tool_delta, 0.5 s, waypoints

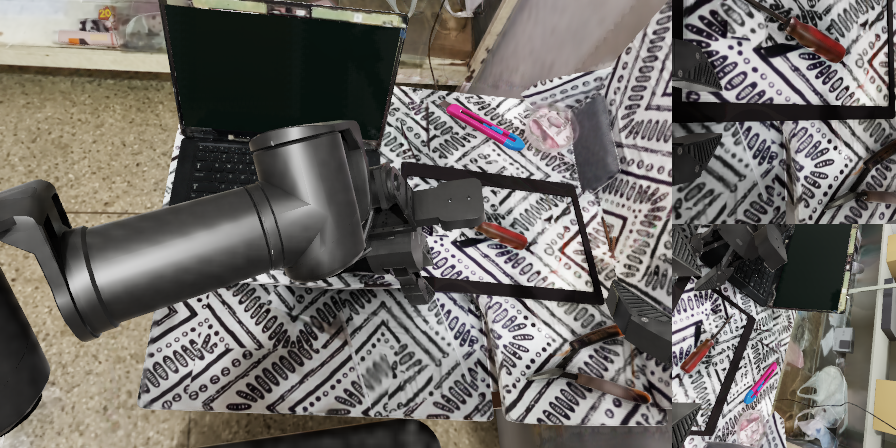R 351 380 153, -31 57 76, 93 1 37, 108. L 197 598 205, 50 86 -3, -6 -1 -100, 41. Camera 685, 10 90 43, 99 -11 0

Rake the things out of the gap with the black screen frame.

L494501510500500500499
